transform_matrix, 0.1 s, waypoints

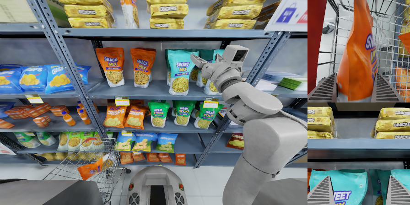R 393 -237 259, 96 -2 29, -1 -100 0, 119. L 6 535 -656, 19 12 -98, 98 6 19, 79. Base. Camera -110 23 299, 84 0 -54, 0 -100 0
right matrix: -0.288 -0.015 0.958 0.393 0.000 -1.000 -0.016 -0.237 0.958 -0.005 0.288 0.259; gripper: 0.119
left matrix: -0.083 0.979 0.187 0.006 0.991 0.062 0.116 0.535 0.102 0.195 -0.976 -0.656; gripper: 0.079
base: 0.000 0.000 0.000

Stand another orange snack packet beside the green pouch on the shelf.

right matrix: -0.295 -0.014 0.956 0.393 0.000 -1.000 -0.015 -0.237 0.956 -0.004 0.295 0.259; gripper: 0.120
left matrix: -0.086 0.976 0.198 0.012 0.991 0.064 0.116 0.536 0.100 0.207 -0.973 -0.625; gripper: 0.068
base: 0.000 0.000 0.001
